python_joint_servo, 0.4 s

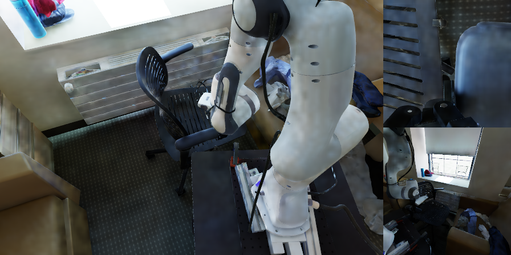R joints 29 28 -3 -158 -14 185 -67, 295 170 221, -2 -1 -100, -96 -26 2, 55. Camera -266 313 1147, 54 -3 -84, -6 -100 0
arm.servo_j([0.505, 0.487, -0.047, -2.763, -0.242, 3.225, -1.163])
arm.gripper.move(0.055)

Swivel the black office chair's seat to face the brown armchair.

arm.servo_j([0.478, 0.474, -0.063, -2.763, -0.273, 3.220, -1.215])
arm.gripper.move(0.015)
